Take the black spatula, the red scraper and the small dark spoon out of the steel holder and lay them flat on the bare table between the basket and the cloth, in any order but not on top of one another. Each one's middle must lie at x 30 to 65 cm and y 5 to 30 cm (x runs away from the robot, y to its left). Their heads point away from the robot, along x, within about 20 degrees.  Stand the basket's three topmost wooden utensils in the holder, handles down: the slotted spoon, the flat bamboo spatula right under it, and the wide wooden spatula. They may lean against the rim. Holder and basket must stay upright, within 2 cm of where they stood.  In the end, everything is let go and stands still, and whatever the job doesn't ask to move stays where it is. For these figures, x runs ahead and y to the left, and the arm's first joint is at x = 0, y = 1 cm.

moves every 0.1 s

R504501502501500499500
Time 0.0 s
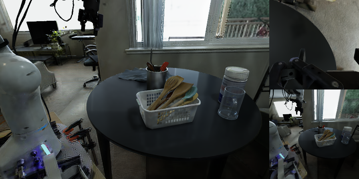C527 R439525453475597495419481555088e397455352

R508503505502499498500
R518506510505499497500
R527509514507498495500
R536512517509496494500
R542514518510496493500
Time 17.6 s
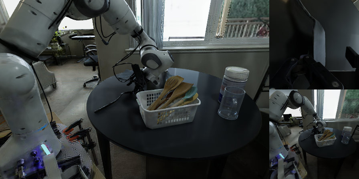C527 R485613469431568526471441576062e454491400

hold
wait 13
R504495499
R507491498499500499500
R514481498498501497500
R519471499497502494500
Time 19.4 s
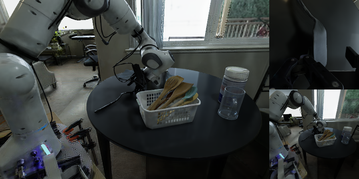C527 R487612469432568527471441576062e453490399

R524459502495504489500
R527451505492507485500
R526449508488508481500
R522450509486510478500
R518455509486510477500
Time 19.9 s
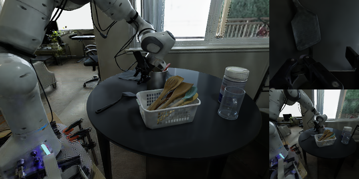C527 R499597473450582527467453582062e446481397

R517459509486511477500
R518464509486512477500
R521467509487512477500
R524471510487512477490
R526473511487513477490
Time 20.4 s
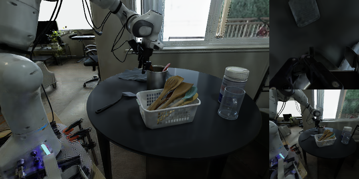C527 R508584479480596519468475591056e435474396

R530476513488513476483
R533478515488513476490
R537480518488512476485
R538483519489512477492
R532490516492509482495
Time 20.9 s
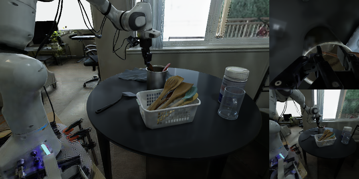C527 R518577484509599508476495597034e430474400

R531495516492509484500
R530498515492508485500
R529497514493508485500
R525497514494506487500
R521497513495506488500
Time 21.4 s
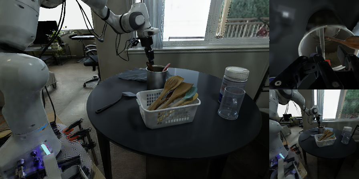C527 R525576487523597500483504599034e429478405

R519496511495505489500
R518496511495505490500
R518496510495505490500
R515496509496504491500
R514496508496504492500
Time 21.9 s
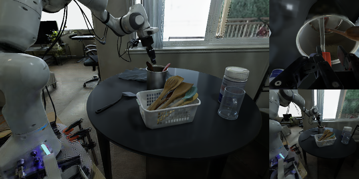C527 R529576490531595496488508599034e428481409

R513496508496504492500
R512496507497503493500
R509497505497503494500
R507497504497502495500
R507496503497502496500
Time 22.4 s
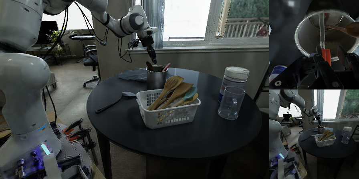C527 R531576491534594494489510599034e428482411

R506496503498502496500
R506496503498502496500
R504498503498502497500
R502499502
hold
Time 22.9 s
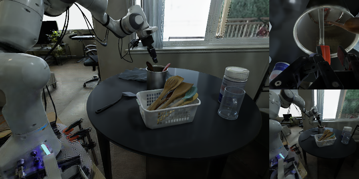C527 R532575492538592493491511599034e428484412

hold
hold
hold
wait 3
R501504499
R503509498
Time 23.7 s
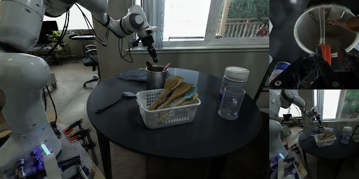C527 R533575491538592492492512599034e428484413

R507519496500498500500
R512528495
R516535496
R517538497502497500500
R512529500502496500500
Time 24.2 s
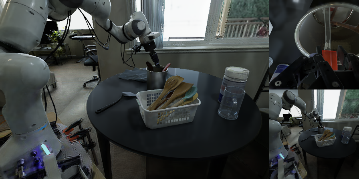C527 R537584489539592489492515599034e430488415

R510526503503496501500
R508522504503496501500
R507518505503496501500
R507517505503496501500
R507516506503496502500
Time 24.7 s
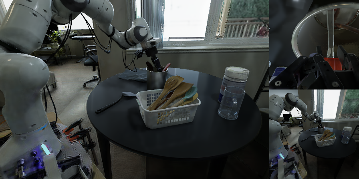C527 R539591488539591489492515599034e433491416

R507515507503497502500
R506512507503497502500
R506511508504497502500
R505512508504497502500
R505511508504497502500
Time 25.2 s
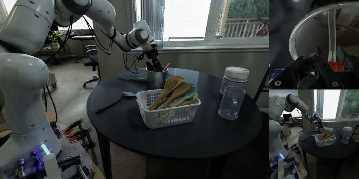C527 R541594487539591489492516598034e434494417

R505511507504496502500
R504510508504496502500
R503507508504497502500
R502505508504497502500
R502504508504497502500
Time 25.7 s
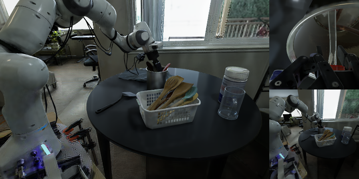C527 R542596487539591489492515598034e435495418

R502504507503497502500
R502504507503497502500
R502503506503497501500
R502502504
R500501502
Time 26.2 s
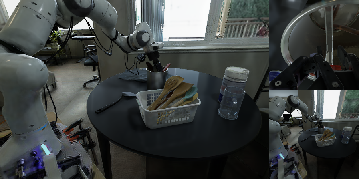C527 R542597489538592493489512599034e436495417

R499500500500500500466
R498500500500500500466
R498500500500500500469
R499500499500500500480
R499500499500500500485
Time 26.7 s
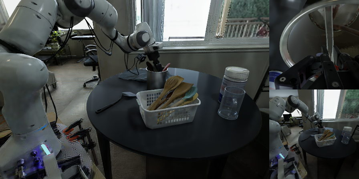C527 R542597489538592493489512599015e436495417

R499500499500500500485
R499500499500500500485
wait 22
R499495500500500499490
R499490501501500498490
R500480504502499496490
R501469507503498494490
R505455510502496493490
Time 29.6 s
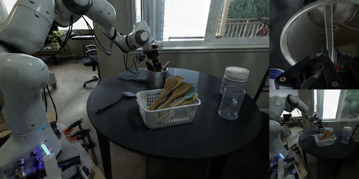C527 R541594490541591495487511599015e434493417

R508444512501494493490
R511434515499492496490
R514427516497490499490
R511426516494489503490
R509427517493488505490
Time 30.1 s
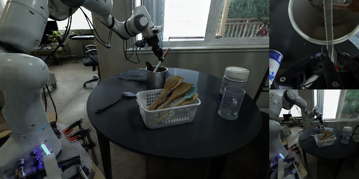C527 R543571495542591498477513596015e432487413

R501440517494488508490
R494451517494489510490
R492469514496491509490
R494481512497493507490
R497491510498495505490
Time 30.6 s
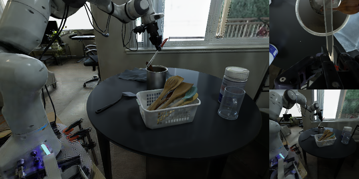C527 R538557498532595496464516592015e435487411

R499495508499497504490
R502496507499498502490
R503496507499498502490
R502496507499498502490
R504496507
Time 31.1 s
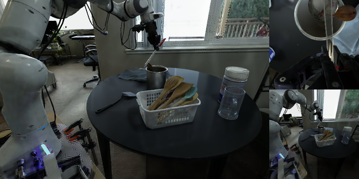C527 R534556499528596496460516590015e435487411

R507497506
R509497506
R509497505
R509497505
R509497506
